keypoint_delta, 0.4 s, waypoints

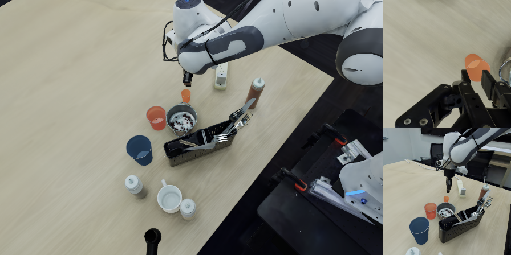R -14 788 588, 0 100 -2, -9 -2 -100, 22. Camera 894, 0 90 44, 100 1 0

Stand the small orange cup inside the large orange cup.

R488559500502501497504501506
